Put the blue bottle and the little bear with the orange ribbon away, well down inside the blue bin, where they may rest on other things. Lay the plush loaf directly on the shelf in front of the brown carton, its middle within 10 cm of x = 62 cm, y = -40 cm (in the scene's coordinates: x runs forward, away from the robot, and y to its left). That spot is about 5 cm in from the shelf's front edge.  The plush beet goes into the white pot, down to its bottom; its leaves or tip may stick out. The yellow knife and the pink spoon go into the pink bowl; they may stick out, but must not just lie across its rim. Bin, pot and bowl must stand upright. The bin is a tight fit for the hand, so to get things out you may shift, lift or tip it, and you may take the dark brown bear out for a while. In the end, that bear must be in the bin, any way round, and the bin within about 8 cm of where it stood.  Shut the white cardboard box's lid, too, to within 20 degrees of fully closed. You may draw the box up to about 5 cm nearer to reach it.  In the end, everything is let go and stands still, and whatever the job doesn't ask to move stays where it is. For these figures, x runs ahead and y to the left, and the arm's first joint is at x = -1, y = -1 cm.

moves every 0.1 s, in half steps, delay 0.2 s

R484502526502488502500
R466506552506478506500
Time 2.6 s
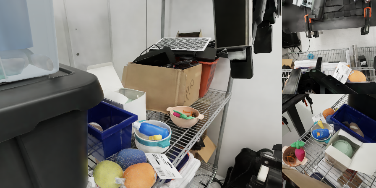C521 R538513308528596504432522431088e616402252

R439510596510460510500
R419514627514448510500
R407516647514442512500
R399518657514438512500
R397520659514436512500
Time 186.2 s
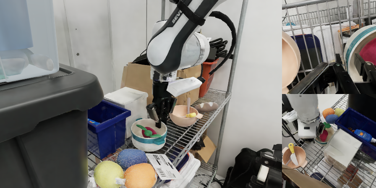C521 R516582387499600499427499432029e577448313

hold
R504500502
R504498500
R504498500
hold
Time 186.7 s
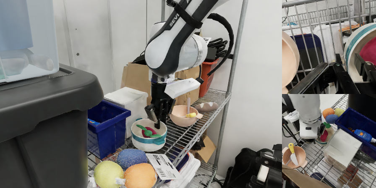C521 R516583387500600500426500433029e576449312

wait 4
R502498498500500500470
R502498498500500500470
R502498498500500500473
R502498498500500500484
R502498498500500500494
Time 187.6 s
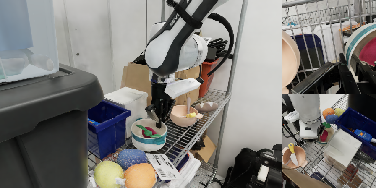C521 R516583387500600500426500433010e576449312

R502498498500500500495
R502498498500500500495
R502498498500500500495
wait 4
R506492494
R508484492
R516486484
R520486476
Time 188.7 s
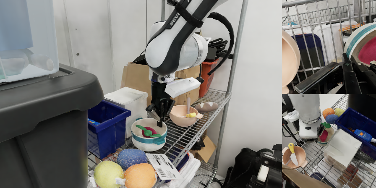C521 R516583387500600500426500433004e577448312

R518496478
R512504482
R504504492
R498502498
R496500500
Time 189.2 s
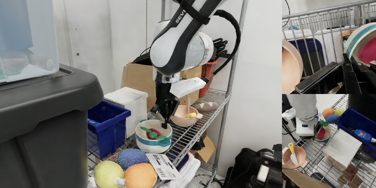C521 R520583384502600499426500433004e578445311

R494500500
R494500500502500504526
R494500500502500502526
R496500500500500502524
R496498500500500502514
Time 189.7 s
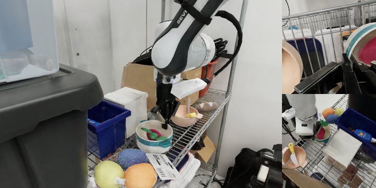C521 R520583383501600499426500433010e578445311

hold
hold
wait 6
R500474500
R500448500
R500428498
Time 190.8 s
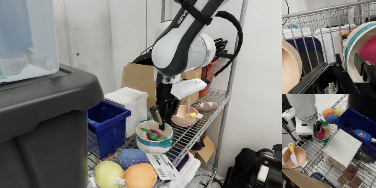C521 R519583384500600500426500433030e578444311

R502418494
R506438490
R508464488
R510488488
R510502490
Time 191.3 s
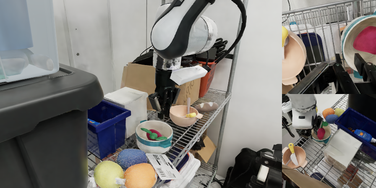C521 R518571385499600502426500433030e580439308

R508506492
R504504496
hold
hold
R496498504
